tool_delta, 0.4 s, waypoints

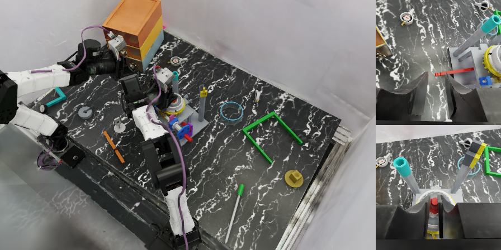R -44 917 698, 70 28 65, 68 -1 -73, 13. L -204 932 812, 81 39 44, 56 -28 -78, 30. Camera 1105, 1 85 53, 100 -1 0

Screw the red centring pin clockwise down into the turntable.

R498502497496502502526 L500500500500500500501
